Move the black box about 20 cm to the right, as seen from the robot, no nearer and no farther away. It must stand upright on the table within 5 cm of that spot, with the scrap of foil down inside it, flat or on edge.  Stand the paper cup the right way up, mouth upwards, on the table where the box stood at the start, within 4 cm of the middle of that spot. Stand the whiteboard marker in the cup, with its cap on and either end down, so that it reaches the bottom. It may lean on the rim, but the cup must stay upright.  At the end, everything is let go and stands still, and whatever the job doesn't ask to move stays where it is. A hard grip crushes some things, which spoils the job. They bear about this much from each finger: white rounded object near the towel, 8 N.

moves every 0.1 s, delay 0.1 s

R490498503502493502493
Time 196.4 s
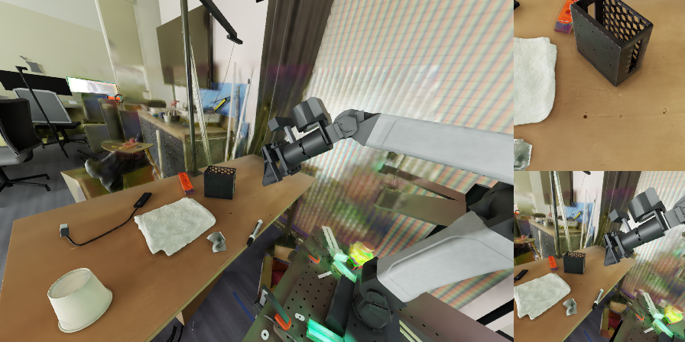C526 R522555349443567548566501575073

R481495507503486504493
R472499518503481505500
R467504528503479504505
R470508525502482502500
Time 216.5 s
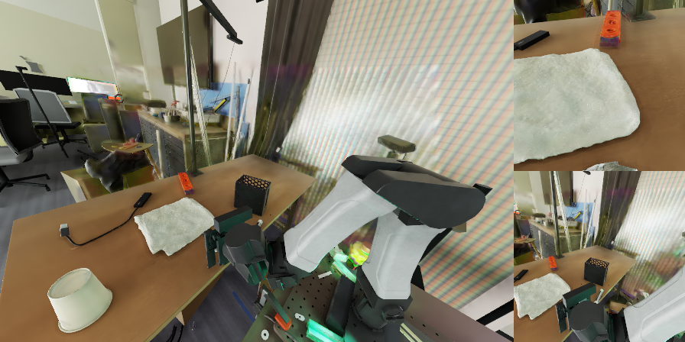C526 R485603328437528573576504565067

R507509507
R507509507
R508511507501501498500
R509513506501501497500
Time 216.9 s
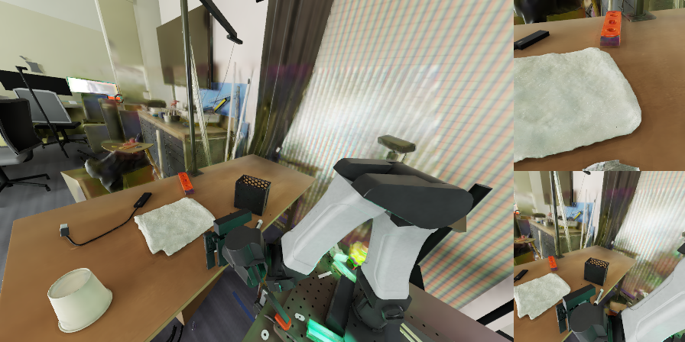C526 R484605328437527573576504565067

R508512506501501497500
R508511506
R508509506
R508506506
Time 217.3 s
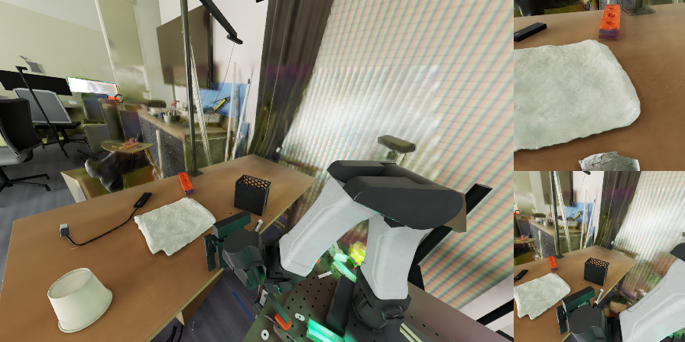C526 R485607328438528573576503564067

R508504505
R508504505
R508505505
R508505505
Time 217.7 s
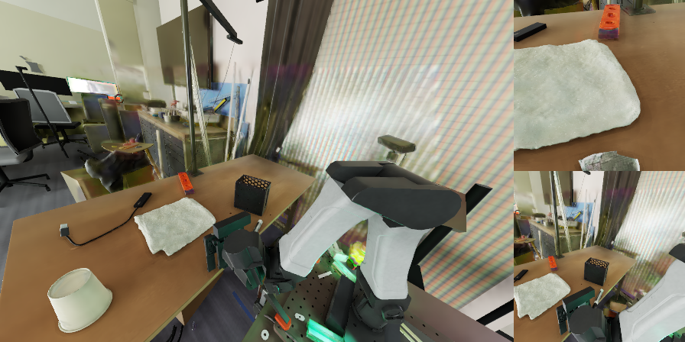C526 R485607328438528573576503564067

R507504505501500498495
R504502503501500499495
R501501501500500499493
R500501499500499500493
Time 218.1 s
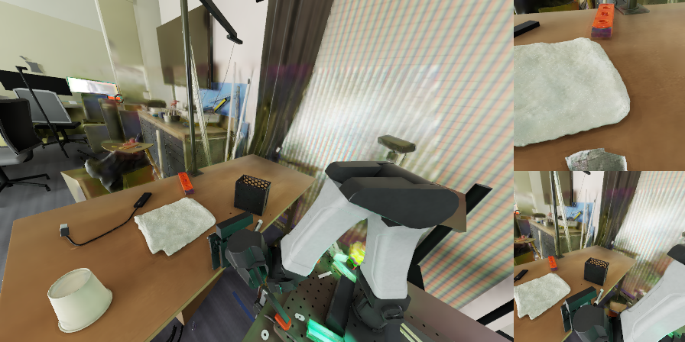C526 R487608330439528574577501564059

R499501499500499500495
R499501499500499500493
R499501499500499500493
R499501499499499500493
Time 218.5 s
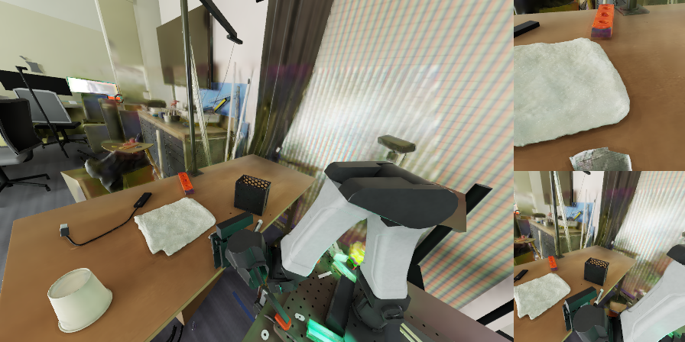C526 R487608330439527574577501564047

R499501499499499500493
R499500499499500500495
R500500499500500500495
R500500499500500500507
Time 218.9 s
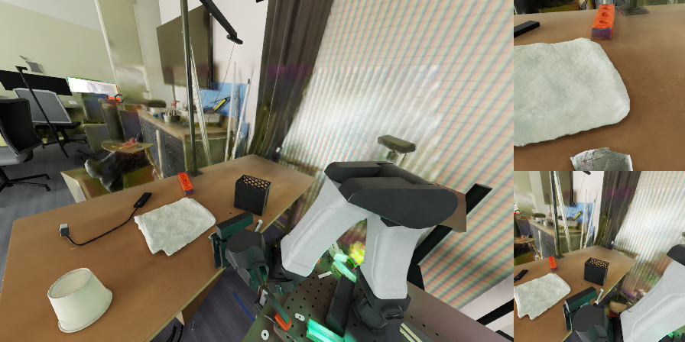C526 R487608330439527574577501564046

hold
hold
hold
R511508496496501492500
R523516492492503485500
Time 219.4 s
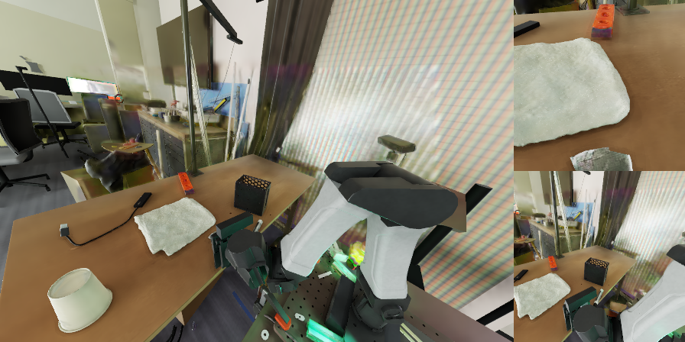C526 R487608330439527574577501564046

R525496494486506487500
R526476498483509490500
R526464509480512493500
R523455520478516498500
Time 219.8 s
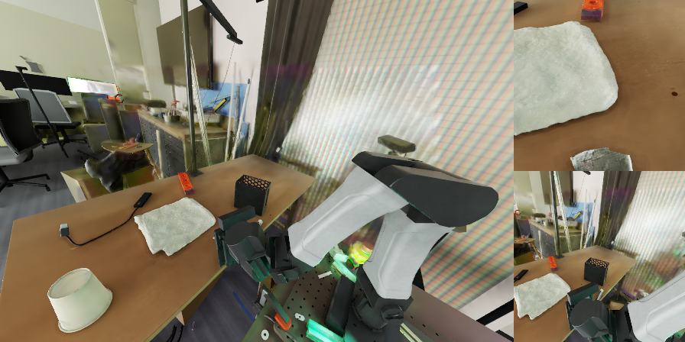C526 R491604329444540573580502560046

R524457526477517499500
R527462524476517497500
R529466520475516496500
R529465518475516497500
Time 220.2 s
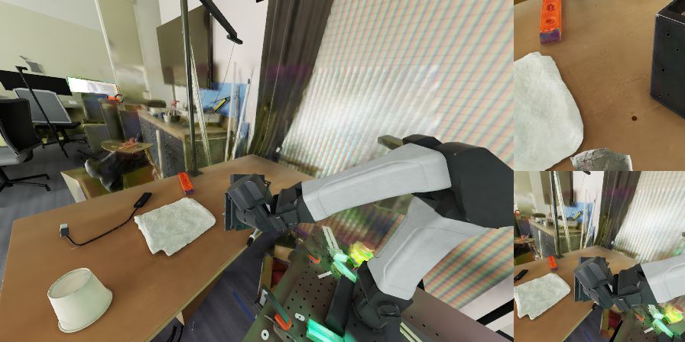C526 R495588339456553572589516543046

R528461517475516498500
R528459516476516499500
R526460516476515499500
R525467517475515498500
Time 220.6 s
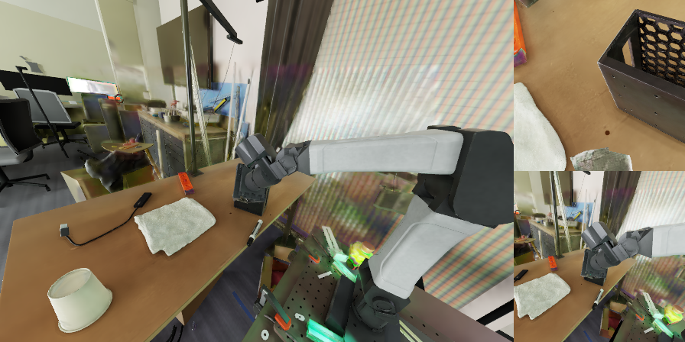C526 R500573349467567566594525522046

R526477518474515497500
R527482517474515497500
R526486519475514498500
R523487521477514499500
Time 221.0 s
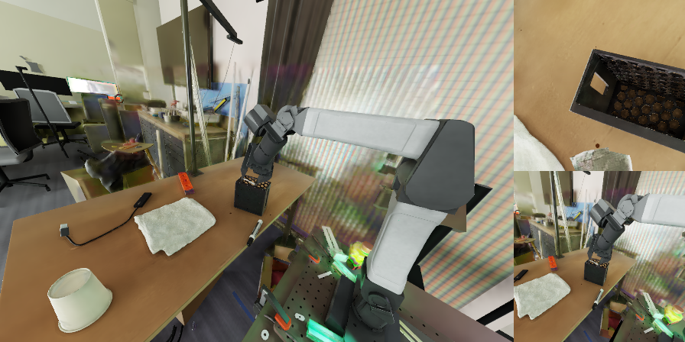C526 R506563360476580555596529499046

R517492512483510499500
R515497510485509499500
R514500509487507499500
R511499513489507501500
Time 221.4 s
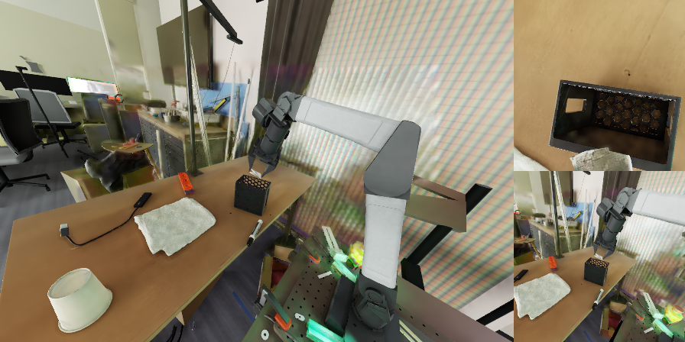C526 R510560368482588544594528483046

R509499511493506501500
R509500509495505500500
R506498507496504500500
R504497510497504501500
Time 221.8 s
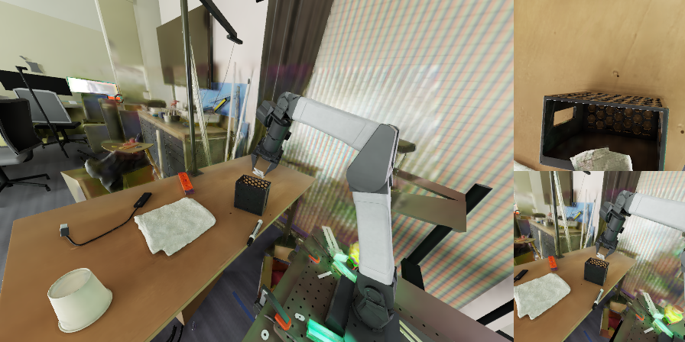C526 R513561372484591538593527475046

R504498510498504501500
R506499510498504501500
R504498506499503500500
R503497507500503501500
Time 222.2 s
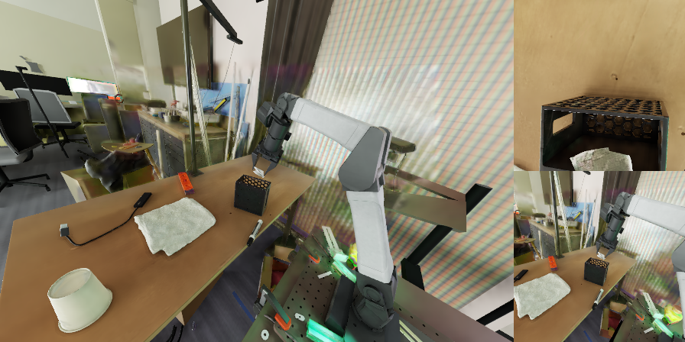C526 R514561375484592536592527472046

R502497508
R503497509500503501500
R502497508
R502497505
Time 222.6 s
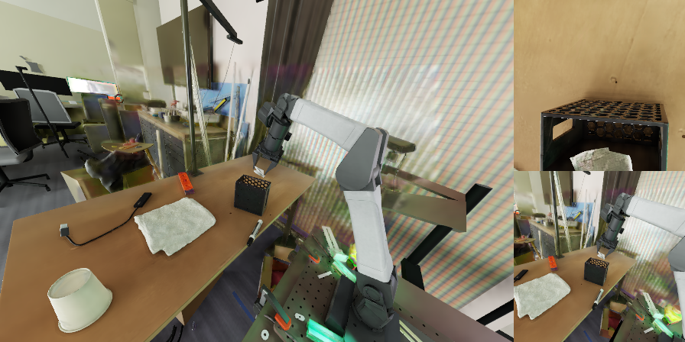C526 R514561377484592536591527470046

R501497502
R501496501
R501496502
R501496502
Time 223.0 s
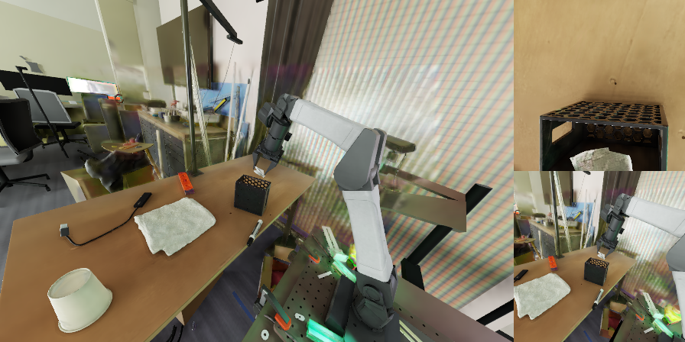C526 R514561377485592535591527470046

R501497502
R501499502
R501500501
hold
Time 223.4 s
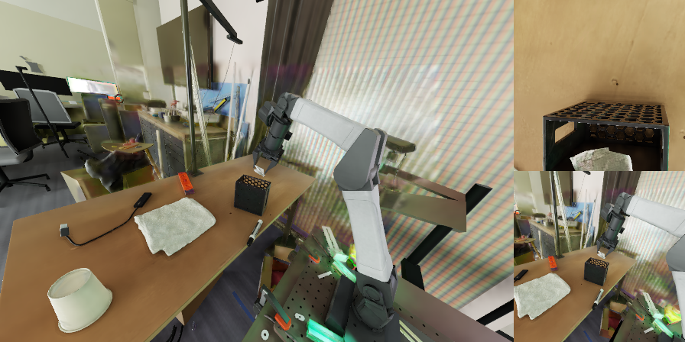C526 R514561378484592536591528469046

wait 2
R499501500
R499503500
R497507500498499499500
R495511500497499499500
R493522501495499497500
R493530501493499495500
R493536501492499493500
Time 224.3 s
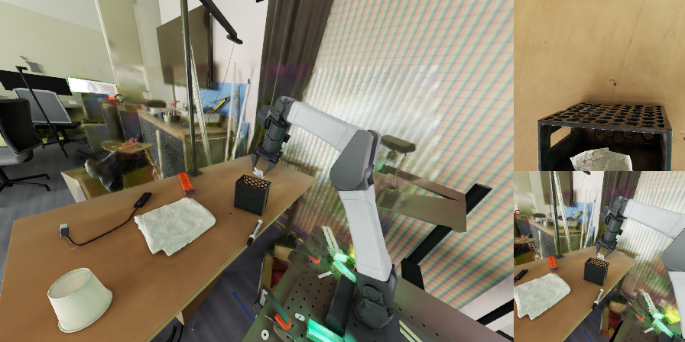C526 R513565379486593533591525468046

R494539500491499493500
R494537500492499493500
R495532501493499494500
R494523501496499496500
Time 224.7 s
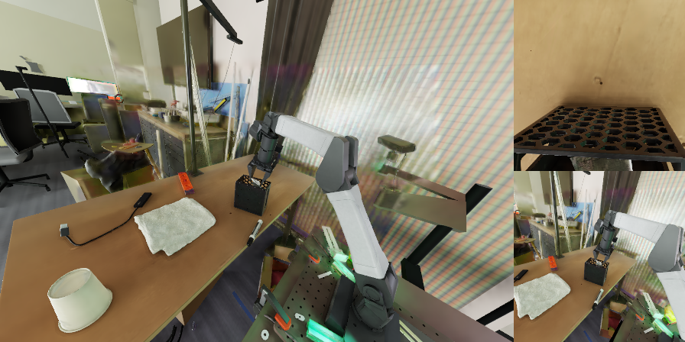C526 R512579380495597522593513466046

R494518500497499497500
R494514497497499498500
R493512497
R493511496498499499500
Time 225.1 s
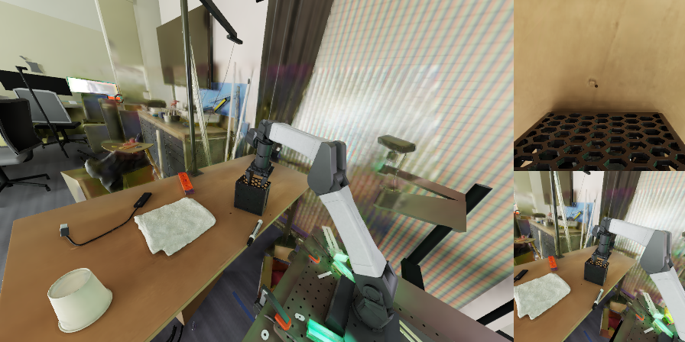C526 R511584381498598519593509465046

R492510496
R492511495498499499500
R491512495498498498500
R491511495
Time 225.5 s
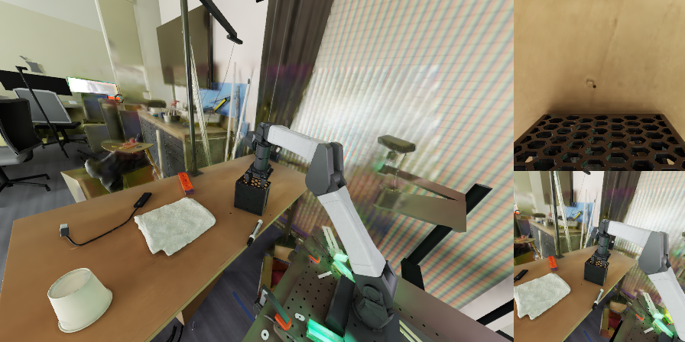C526 R511588381499599517593507464046

R492508495
R493507495
R494506496
R495505496
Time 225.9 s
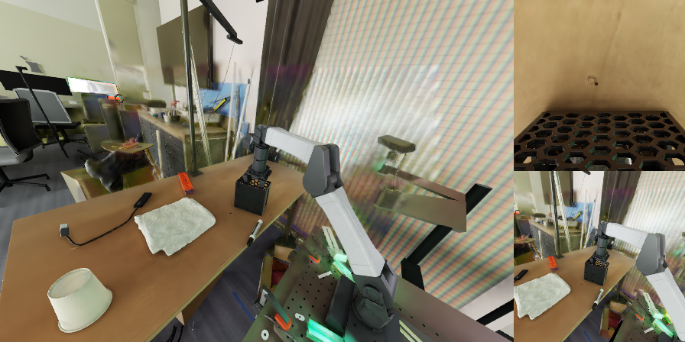C526 R510589380500599516593506465046

R495504497
R495504497
R495503498
R497500499
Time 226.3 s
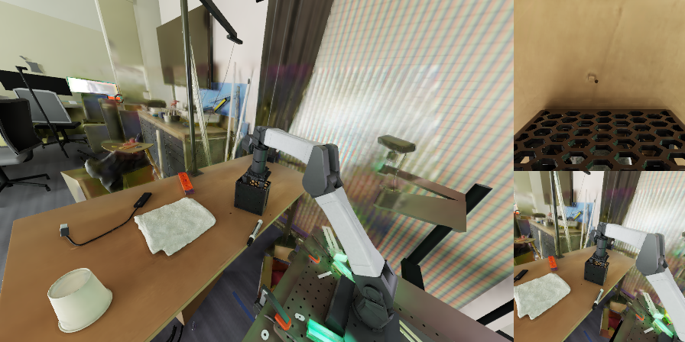C526 R509590379500599516594505466046

R498499500
R498499500
R498499500
R498499500500499500514
R498499500500499500513
R500492503502499502509
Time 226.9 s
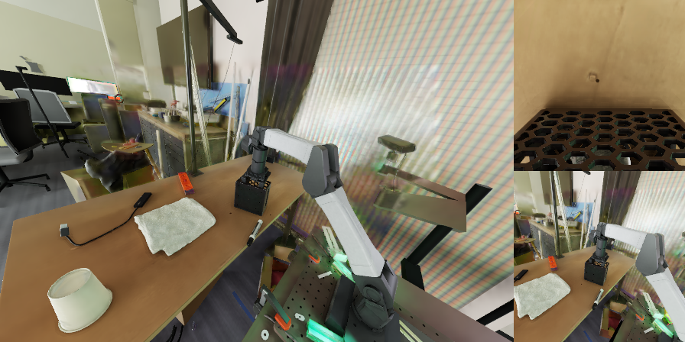C526 R508590379500599517594506466062

R504486505502500503500
R506465509508499507500
R508443511514497511500
R507430507519492513500
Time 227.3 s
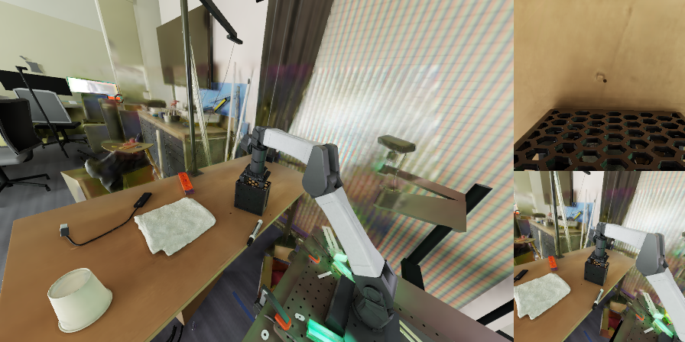C526 R508588380497598519594509468058

R507423505523487515500
R506440503522482512495
R505462501519479508495
R503481502517477505500
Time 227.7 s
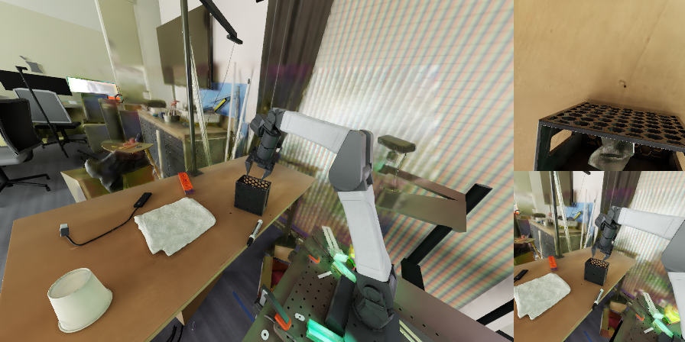C526 R510570379483592536595525481053

R502489501516476503500
R502487501517475504500
R502479502519475506500
R502473503520475507495
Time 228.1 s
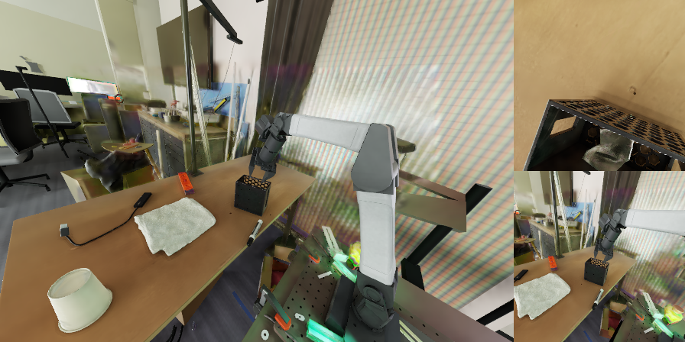C526 R512572377474588540596526505052

R502472503520475507495
R502474504520475506495
R504478503519476505500
R505480502519476505500
